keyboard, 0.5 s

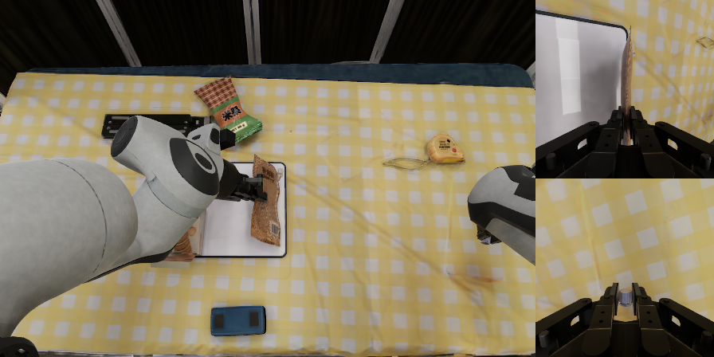R 434 779 185, -4 100 1, 93 5 -37, 16. L -36 770 268, 57 82 -1, 82 -57 0, 6. Camera 858, -2 93 37, 100 2 0

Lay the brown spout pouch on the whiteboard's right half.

R> d5 f49 s3 k1 l2 x16 L> d1 f9 x6
